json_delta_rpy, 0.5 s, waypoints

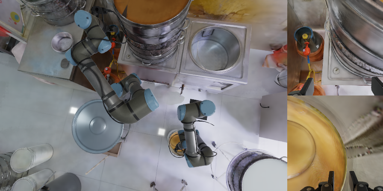R -476 -311 -470, -40 16 -90, -83 35 43, 27. L 369 413 521, 48 0 -88, 3 -100 1, 87. Camera -133 1 1296, 14 12 -98, 20 -97 -9

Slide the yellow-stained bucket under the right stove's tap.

{"right": {"position": {"x": -11.9, "y": 6.1, "z": -34.1}, "rotation": {"roll": 0.5, "pitch": 0.1, "yaw": 0.0}}}
